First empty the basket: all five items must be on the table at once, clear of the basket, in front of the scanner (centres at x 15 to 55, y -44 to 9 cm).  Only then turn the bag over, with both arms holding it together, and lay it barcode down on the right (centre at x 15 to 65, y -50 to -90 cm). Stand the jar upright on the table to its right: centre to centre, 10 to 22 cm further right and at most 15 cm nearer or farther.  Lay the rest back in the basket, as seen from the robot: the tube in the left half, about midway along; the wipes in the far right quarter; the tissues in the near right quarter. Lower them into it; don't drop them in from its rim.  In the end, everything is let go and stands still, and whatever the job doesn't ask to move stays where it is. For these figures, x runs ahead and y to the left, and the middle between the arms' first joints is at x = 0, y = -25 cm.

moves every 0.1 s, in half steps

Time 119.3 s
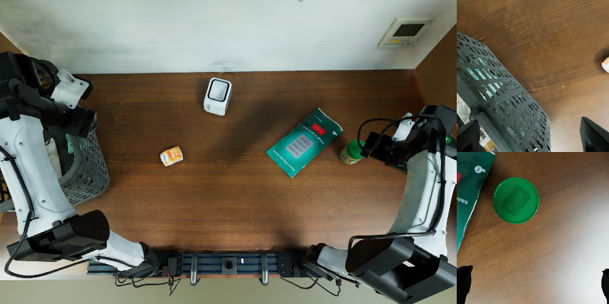C569 R608667311517594530588499453087 L404642330492592537592521467074

R498494502 L620576498465578518500
L612586496465574514500
L604602497462566510500
L600616499460562508500
L596622503464558508500
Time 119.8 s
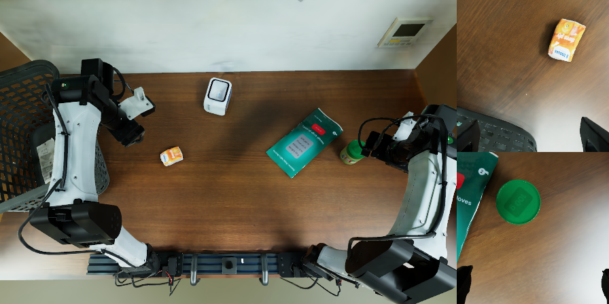C569 R608666311516594531588500453087 L427660331501599517568511428074

L592622503468554508500
L576610498474546507500
L560600495480540507500
L530586493488526507500
L510576492494516504500
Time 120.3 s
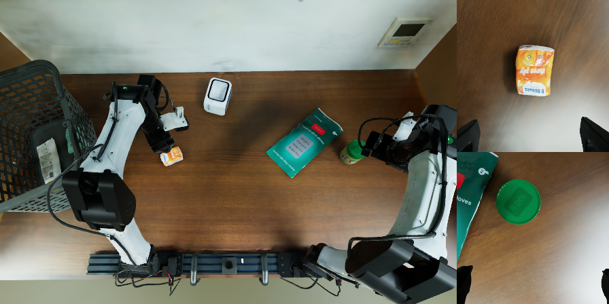C569 R608666311516594531588500453087 L444685333502600500545499411074

L498548490496508504500
L496522490496506504500
L498506494498506504500
L498504496500506504500
L498502496500506504500
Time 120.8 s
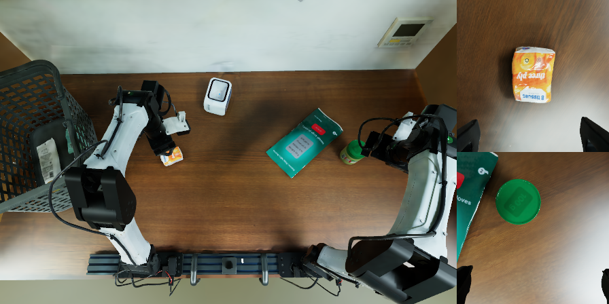C569 R608667311516594531588500453087 L444689332501600499545499411074

L498502494498506504500
L498500494498506502500
L500500496
L500500496
hold
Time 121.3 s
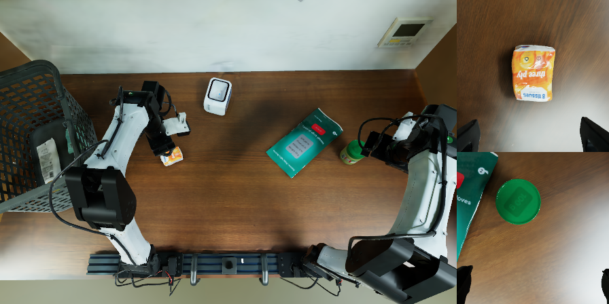C569 R608667311516594531588500453087 L443689332500600499542499409074

hold
hold
hold
L500526498500502500500
L502552496
L500578494500504500500
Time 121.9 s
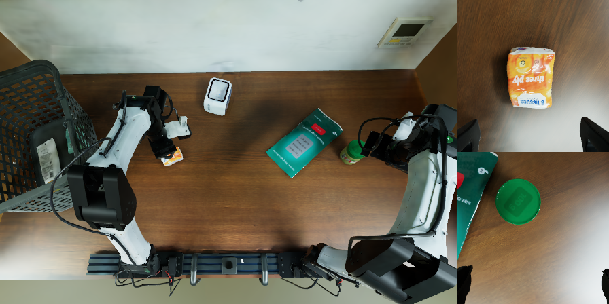C569 R608667311516594531588500453087 L443695331500600499541499409074

L500590494
L500586494
L498578494
L498558496
L500544498
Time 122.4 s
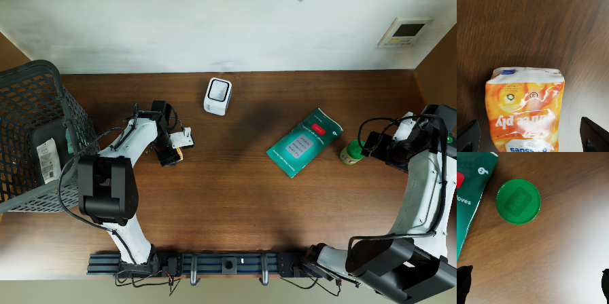C569 R608667311516594531588500453087 L444711330500600498540499408074

L500526500
L498514502
L500506504
L500506504
L500506504
L500506504
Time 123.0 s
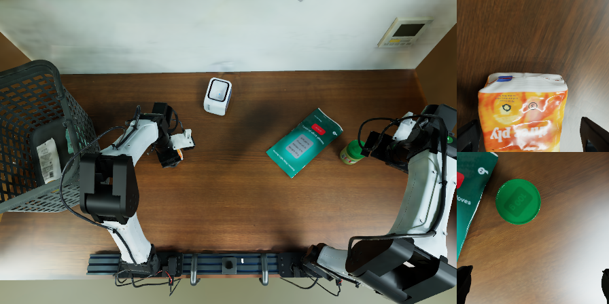C569 R608667311516594531588500453087 L444713330500600498540499408074

L500504502
hold
hold
hold
hold
L500500502500500500460
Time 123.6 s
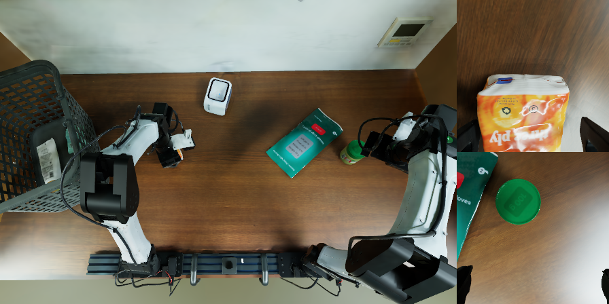C569 R608667311516594531588500453087 L444713330500600498540498408064

L500500502500500500460
L500500502500500500460
L500498502500500500460
L500498502500500500460
L500498502500500500460
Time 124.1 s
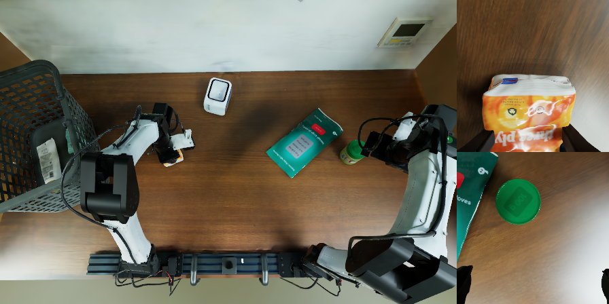C569 R608667311516594531588500453087 L443713330500600498540498408042

L500472502
L500446500
L488400507508496500490
L479362515516490499490
L461328518528482501490
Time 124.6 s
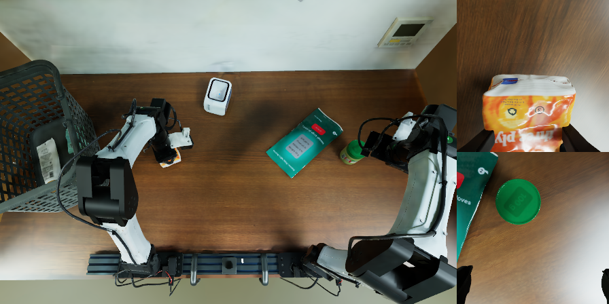C569 R608667311516594531588500453087 L443706327499600491540492409042

L445312523540474500490
L431314513544466500490
L426322506542464502490
L424326498544462502490
L424328496546460504490
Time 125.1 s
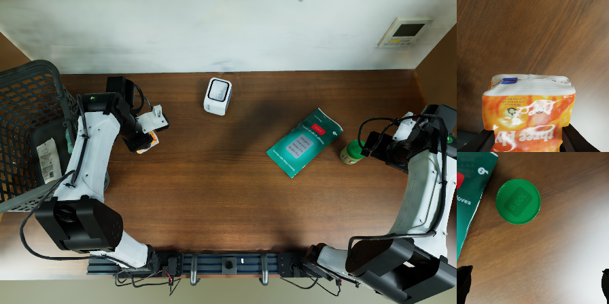C569 R608667311516594531588500453087 L430671329498599515557514419042

L421326488550458504490
L419326484552458503490
L413330476552454505490
L408334470552452505490
L396352461548446504490
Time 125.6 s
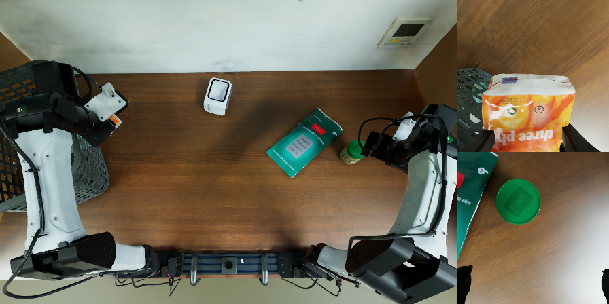C569 R608667311516594531588500453087 L412642327487590542575537445042

L386364454546440502490
L371404444536432496490
L363438439528426491490
L369494438515422477490
L377534448508422468490
